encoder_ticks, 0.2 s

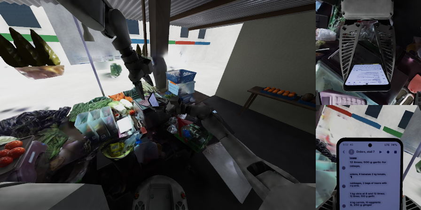R joints -59 -28 -17 -103 9 -1 44, 461 55 370, 46 88 -9, 82 -39 41, 78. L joints -90 26 156 -108 -61 1 -41, 421 90 483, 33 -27 -91, -82 40 -42, 111. Base. Camera -99 25 722, 83 0 -55, 0 -100 0
1378,1727,1851,876,2153,2038,2552,78,1029,2349,3822,817,1352,2061,1579,111,0,0,2048

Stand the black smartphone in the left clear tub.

1378,1727,1851,875,2153,2038,2552,72,1050,2346,3820,825,1352,2060,1589,110,0,0,2048
